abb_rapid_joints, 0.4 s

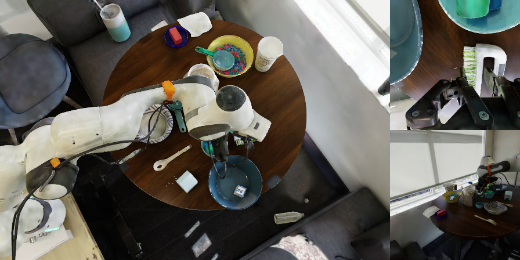R joints 7 47 -31 -64 17 121 -1, 799 -194 34, 22 -15 -96, 31 95 -8, 35. Camera 504 -317 968, 16 25 -96, 84 -54 0
MoveAbsJ [6.9,47.0,-30.8,-63.6,17.4,121.1,-0.9], vmax, fine, tool0;
g_MoveTo 34.7;

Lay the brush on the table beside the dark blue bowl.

MoveAbsJ [7.1,45.9,-31.0,-63.4,17.0,119.8,-0.8], vmax, fine, tool0;
g_MoveTo 42.4;
